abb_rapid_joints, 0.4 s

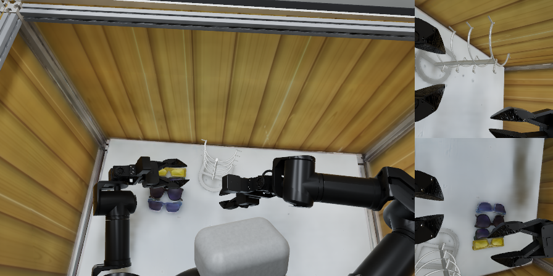R joints -90 -49 94 -132 -68 52 11, 338 -1 212, 8 53 -85, 100 -1 9, 22. L joints -6 15 8 -100 -12 10 -88, 442 130 173, 21 -89 -41, -98 -19 -9, 49. Camera 41 60 1270, 45 -1 -89, 2 -100 1
T_ROB_R: MoveAbsJ [-89.6,-48.8,94.4,-131.5,-67.7,52.2,11.2], vmax, fine, tool0;
T_ROB_R: g_MoveTo 22.2;
T_ROB_L: MoveAbsJ [-6.2,14.6,8.3,-99.8,-11.6,10.5,-88.0], vmax, fine, tool0;
T_ROB_L: g_MoveTo 49.2;

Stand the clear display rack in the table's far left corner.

T_ROB_R: g_MoveTo 23.0;
T_ROB_L: MoveAbsJ [-11.6,12.8,8.7,-94.6,-4.6,10.8,-89.6], vmax, fine, tool0;
T_ROB_L: g_MoveTo 49.7;
